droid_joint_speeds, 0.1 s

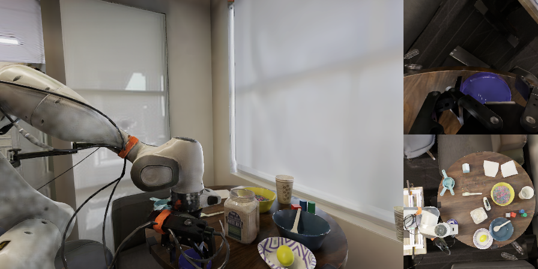R joints -14 -30 -2 -157 -2 126 -55, 342 -96 18, -1 0 -100, -67 74 0, 88. Camera 162 -565 409, 44 90 -7, 90 -44 -2

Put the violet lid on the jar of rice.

[0.07, 0.14, 0.09, 0.11, 0.05, 0.04, 0.12, 0.00]
